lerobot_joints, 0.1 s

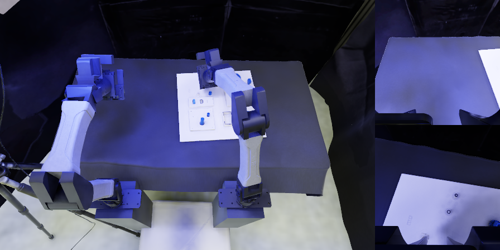R joints 14 122 94 -25 -3 2, 499 -115 57, 57 20 -79, 25 -97 -6, 33. L joints 0 73 72 -41 0 1, 340 247 227, 74 0 -67, -2 -100 -2, 73. Camera -162 -27 917, 47 0 -88, -1 -100 0
{"right_j1.pos": 14.4, "right_j2.pos": 121.9, "right_j3.pos": 94.3, "right_j4.pos": -25.1, "right_j5.pos": -3.1, "right_j6.pos": 1.9, "right_grip.pos": 44, "left_j1.pos": -0.4, "left_j2.pos": 72.9, "left_j3.pos": 72.2, "left_j4.pos": -41.4, "left_j5.pos": 0.0, "left_j6.pos": 1.0, "left_grip.pos": 99}

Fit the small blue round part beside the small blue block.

{"right_j1.pos": 13.0, "right_j2.pos": 121.7, "right_j3.pos": 94.5, "right_j4.pos": -28.2, "right_j5.pos": 0.5, "right_j6.pos": 0.6, "right_grip.pos": 44, "left_j1.pos": -0.4, "left_j2.pos": 72.9, "left_j3.pos": 72.2, "left_j4.pos": -41.4, "left_j5.pos": 0.0, "left_j6.pos": 1.0, "left_grip.pos": 99}
